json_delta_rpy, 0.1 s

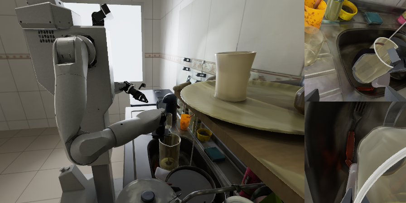R 417 -161 208, 0 17 -98, 99 -17 -3, 6. L 360 115 396, 72 -50 -47, -33 -85 41, 69. Camera 260 -955 784, 13 93 -34, 99 -14 0

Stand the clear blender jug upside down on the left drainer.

{"right": {"position": {"x": 1.7, "y": 1.0, "z": 10.4}, "rotation": {"roll": -0.1, "pitch": -0.2, "yaw": -0.2}, "grip": 0.00}, "left": {"grip": 0.78}}
